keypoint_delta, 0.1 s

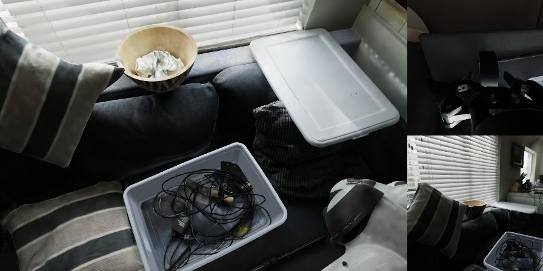R 552 1036 251, 1 100 0, -97 1 -23, 87. Camera 1179, 0 85 53, 100 0 0

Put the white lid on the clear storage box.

R500500500500500501500500500
